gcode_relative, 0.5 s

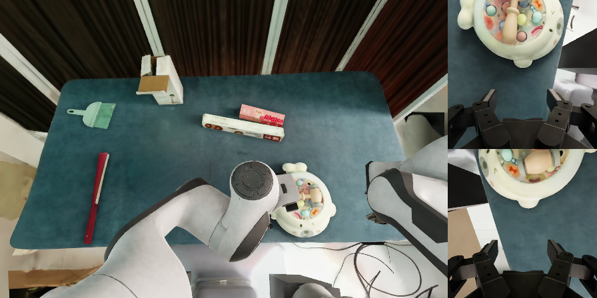R 290 -400 166, -10 2 -99, 97 -21 -11, 66. L 276 -87 167, 4 -18 -98, -97 -24 0, 66. Camera 150 7 871, 40 3 -92, 2 -100 -2

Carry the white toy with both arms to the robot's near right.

M2
